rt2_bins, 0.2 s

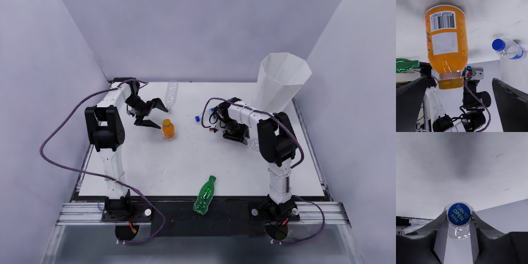R 317 -220 65, -1 -40 -91, 90 -41 17, 29. L 410 189 112, -10 -55 -83, 95 -31 10, 93. Camera -111 10 854, 51 0 -86, 0 -100 0

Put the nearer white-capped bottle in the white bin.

0 135 129 145 130 116 128 255 130 129 128 133 120 120 0
